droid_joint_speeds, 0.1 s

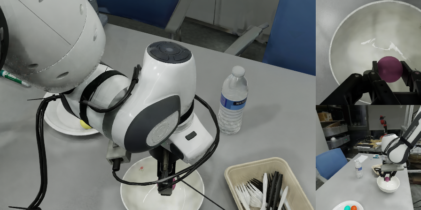R joints -10 20 4 -132 -4 152 54, 521 -55 89, -1 0 -100, 83 55 -1, 39. Camera 105 -353 835, 56 43 -71, 61 -79 0

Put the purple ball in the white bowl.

[0.04, 0.26, -0.04, 0.03, -0.03, 0.22, 0.04, 0.57]
